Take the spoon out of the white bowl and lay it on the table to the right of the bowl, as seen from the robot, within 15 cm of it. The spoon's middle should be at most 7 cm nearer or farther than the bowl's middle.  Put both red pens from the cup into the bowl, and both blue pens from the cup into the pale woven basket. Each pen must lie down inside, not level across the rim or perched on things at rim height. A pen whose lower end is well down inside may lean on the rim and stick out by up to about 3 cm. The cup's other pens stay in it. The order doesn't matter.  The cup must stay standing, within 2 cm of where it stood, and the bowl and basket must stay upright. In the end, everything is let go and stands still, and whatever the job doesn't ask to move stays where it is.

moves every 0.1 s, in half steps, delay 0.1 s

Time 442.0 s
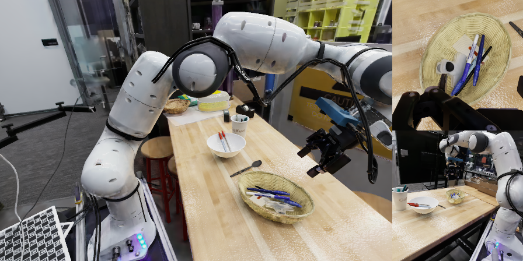C527 R572594369439578510516499599089e500518368

done
